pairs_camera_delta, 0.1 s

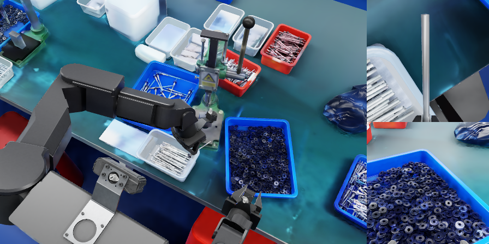R 195 199 1031, 49 -57 67, 87 42 -27, 39. L 32 91 1143, 22 70 68, 54 49 -69, 6. Camera 1137, 0 -55 -84

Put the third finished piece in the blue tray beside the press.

R: position x=+1 y=+6 z=-2 rotation rx=+0.0 ry=-0.1 rz=+0.4 grip=+1 | L: position x=-51 y=-25 z=+30 rotation rx=+6.8 ry=+1.2 rz=+10.9 grip=-6
